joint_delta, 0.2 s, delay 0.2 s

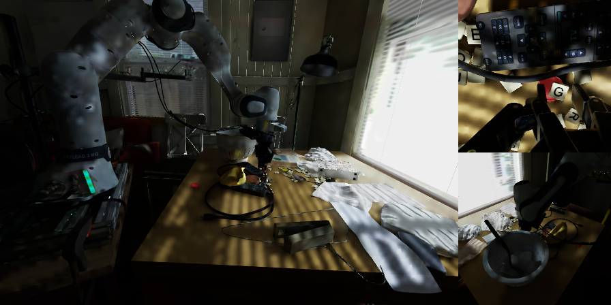R joints 14 43 -15 -102 15 141 -3, 646 2 22, -3 0 -100, 9 100 0, 34. Camera 182 -676 324, 38 88 -28, 92 -40 2

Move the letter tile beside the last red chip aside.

R501497503486503525498499
